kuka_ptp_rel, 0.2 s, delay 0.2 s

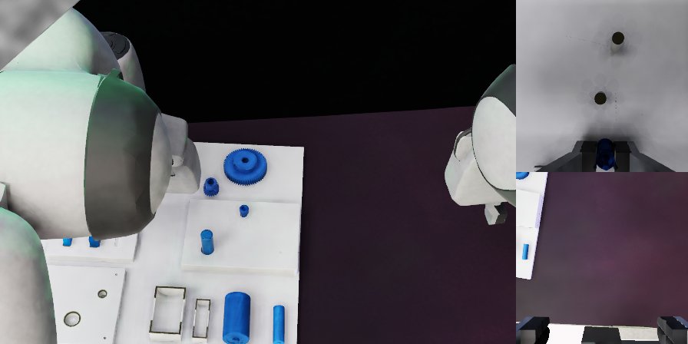R joints 0 -37 -1 -159 -1 119 45, 325 -255 303, -4 0 -100, -1 -100 0, 78. L joints -13 40 4 -112 -6 152 51, 601 161 21, 0 0 -100, -19 -98 0, 12. Camera -113 78 968, 61 -8 -79, -13 -99 0

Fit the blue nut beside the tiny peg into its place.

L: PTP_REL {A1 -0.09, A2 -1.62, A3 0.23, A4 -0.62, A5 0.09, A6 -0.95, A7 0.04}
L: GRIP(0.0)
